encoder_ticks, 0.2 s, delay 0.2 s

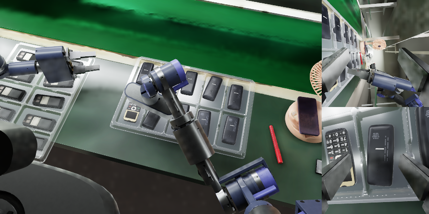R joints 138 -94 -116 -76 9 100 53, 513 -30 59, 37 9 -92, -13 -98 -15, 60. L joints 70 73 -82 -77 -108 48 0, 579 190 162, 38 -92 3, -8 -1 100, 65. Camera -110 -233 1040, 54 15 -83, 27 -96 0
3614,978,725,1179,2145,3183,2648,60,2848,2879,1111,1169,816,2597,2045,65

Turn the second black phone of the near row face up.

3723,953,695,1372,2114,3170,2605,56,2849,2880,1114,1166,819,2595,2043,64
